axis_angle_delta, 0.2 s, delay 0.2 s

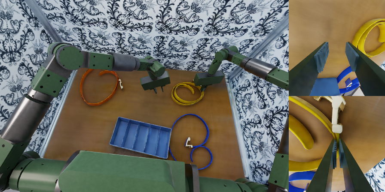R 545 -379 34, -12 -6 -99, 22 -97 3, 5. L 482 -84 84, 3 -26 -96, 25 -93 26, 36. Camera 65 -34 829, 44 4 -90, 10 -99 0

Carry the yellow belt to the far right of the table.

right position: 0.4 -4.9 1.5; rotation: -0.56 -0.28 -0.78 2.5; gripper: 0.0
left position: 0.6 2.1 2.8; rotation: -0.19 -0.98 -0.02 0.4; gripper: 3.4
